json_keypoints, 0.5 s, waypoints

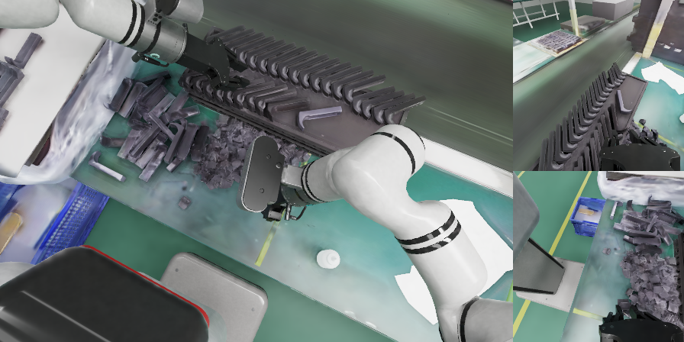R 285 -56 148, -10 33 -94, 96 28 0, 19. L 449 78 247, 38 -55 -74, -82 -57 0, 27. Camera 176 -93 763, 24 12 -96, 45 -89 0
{"right": {"points": [297.2, -96.1, 261.0, 266.4, -61.8, 148.5, 304.1, -50.9, 148.3]}, "left": {"points": [402.7, 143.4, 336.1, 429.6, 64.3, 246.7, 468.2, 91.4, 246.9]}}

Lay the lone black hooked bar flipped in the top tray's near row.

{"right": {"points": [367.5, -115.4, 278.2, 371.1, -73.1, 165.5, 390.2, -79.2, 165.6]}, "left": {"points": [402.9, 143.5, 336.1, 429.4, 64.3, 246.7, 468.5, 91.7, 246.8]}}
